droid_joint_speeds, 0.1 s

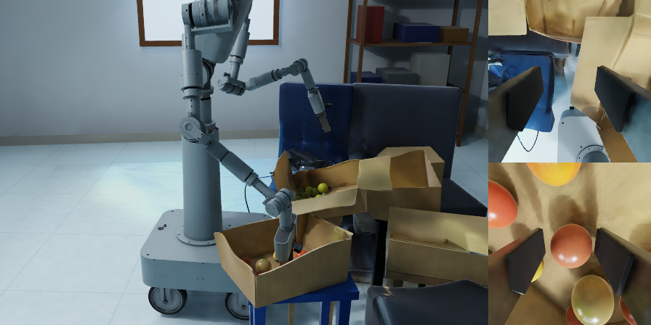R joints 120 -64 -92 -46 47 61 -16, 365 -498 72, 3 24 -97, -21 -95 -24, 54. L joints -102 -110 130 -110 35 92 -27, 513 171 393, 40 1 -92, 0 -100 0, 56. Base. Head -24 71. Camera 393 -2062 1027, -11 93 -34, 99 11 0

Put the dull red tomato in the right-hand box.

[-0.16, 0.13, 0.06, -0.46, 0.03, 0.26, 0.21, 0.39, 0.00, 0.00, 0.00, 0.00, 0.00, 0.00, 0.00, 0.37, 0.000, 0.000, 0.00, 0.00, 0.00]
